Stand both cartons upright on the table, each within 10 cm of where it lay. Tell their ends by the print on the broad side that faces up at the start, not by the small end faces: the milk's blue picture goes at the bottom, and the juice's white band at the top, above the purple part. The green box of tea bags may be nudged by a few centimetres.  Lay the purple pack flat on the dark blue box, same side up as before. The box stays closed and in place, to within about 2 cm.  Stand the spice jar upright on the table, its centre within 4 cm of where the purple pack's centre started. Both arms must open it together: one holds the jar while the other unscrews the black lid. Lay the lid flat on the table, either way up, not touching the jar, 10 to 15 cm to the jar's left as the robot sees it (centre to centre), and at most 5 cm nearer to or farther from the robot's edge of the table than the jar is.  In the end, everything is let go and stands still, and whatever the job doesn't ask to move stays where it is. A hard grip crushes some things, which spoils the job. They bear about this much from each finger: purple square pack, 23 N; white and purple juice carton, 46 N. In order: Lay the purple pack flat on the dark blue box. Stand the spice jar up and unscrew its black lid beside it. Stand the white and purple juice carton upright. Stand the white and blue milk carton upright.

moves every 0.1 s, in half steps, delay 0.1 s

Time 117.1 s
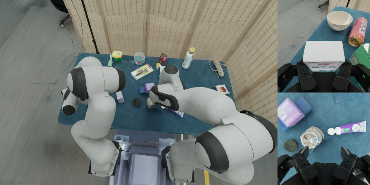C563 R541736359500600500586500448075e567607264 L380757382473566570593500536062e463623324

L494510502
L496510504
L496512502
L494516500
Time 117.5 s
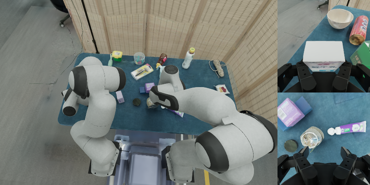C563 R541736359500600500586500448075e567607264 L380759382473566570593500536062e463625327

L496518500
L496512502e513518517
L496504502e513514511
L496500502
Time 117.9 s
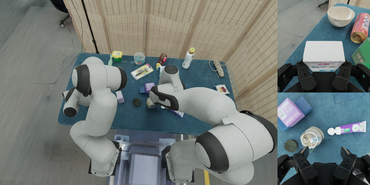C563 R541736359500600500586500448075e567607264 L380762382473566570593500536062e464628329

hold
L496500500
L496500500
hold
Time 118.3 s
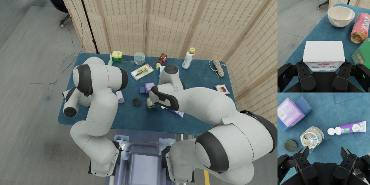C563 R541736359500600500586500448075e567607264 L380762382473566570593500536062e465628330

hold
hold
hold
L500500500500500500523
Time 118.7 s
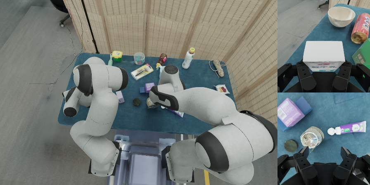C563 R541736359500600500586500448075e567607264 L380762382472566570593500536062e465629330

L500500500500500500523
L500500500500500500523
L500500500500500500516
L500502498500500500507
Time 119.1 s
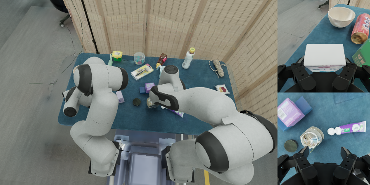C563 R541736359500600500586500448075e567607264 L379762382472566570593500536081e465629330

hold
hold
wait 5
L504474492
L507448484
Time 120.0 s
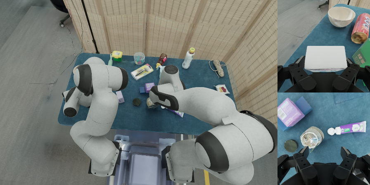C563 R541736359500600500586500448075e567607264 L379761382472565570593500537084e464627328

L517418473500502500500
L519408471500504498500
L523422485498514498500
L528436499496522500500
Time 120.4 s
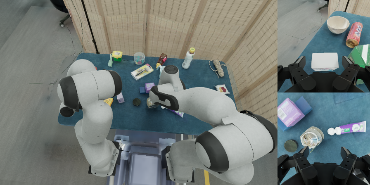C563 R541736359500600500586500448075e567607264 L382746378474565571594501534084e460615311

L533462518498530500500
L537484530498534500500
L534498538498538498500
L530500541496538500500
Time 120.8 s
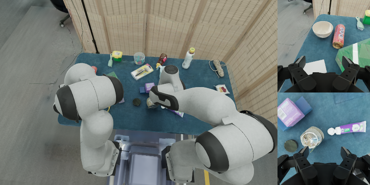C563 R541736359500600500586500448075e567607264 L389739383490566575599503511084e461612302

L532502543498538500500
L534504540498538500500
L534502540496538500500
L530500543496538500500
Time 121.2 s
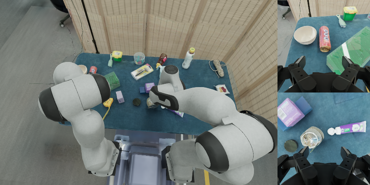C563 R541736359500600500586500448075e567607264 L397739392511567573598503482084e450611302

L532500545498538500500
L538506542496540500500
L538510542494538500500
L532500547496536502500
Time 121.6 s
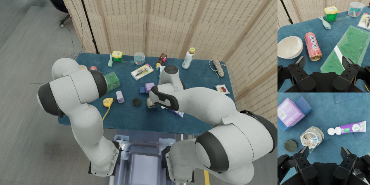C563 R541736359500600500586500448075e567607264 L404740401531568566589504455084e448613308

L530496543498538500500
L528498539496538502500
L532500543496538502500
L532500545496538502500
